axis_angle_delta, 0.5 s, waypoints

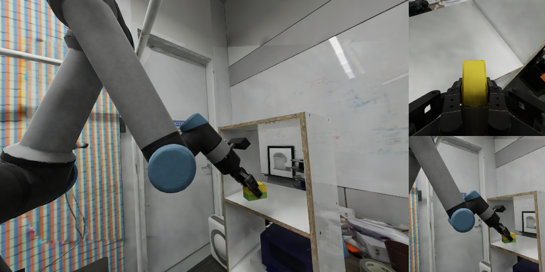R 581 -114 78, 59 -24 -77, -39 -92 -1, 30. Camera 215 -374 244, 58 81 4, 81 -58 -6

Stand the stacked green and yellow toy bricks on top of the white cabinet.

position: -4.9 -1.8 18.6; rotation: 0.13 0.97 0.20 0.2; gripper: 0.0
